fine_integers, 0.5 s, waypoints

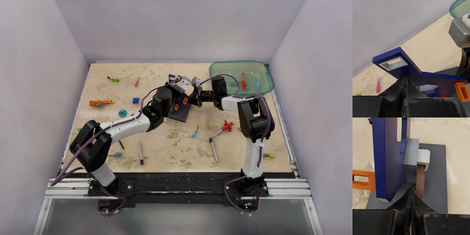R 432 -42 80, 18 95 -27, 98 -20 -2, 0. L 420 29 227, 95 -29 -13, -32 -83 -45, 0. Camera -155 12 954, 48 0 -87, 0 -100 0
43208,-4218,8033,-15778,-12672,-11742,0,42019,2855,22712,-21138,8618,-19903,0

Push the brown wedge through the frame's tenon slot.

42770,-6103,7780,-15759,-12689,-11766,0,42005,2857,22709,-21137,8616,-19903,0
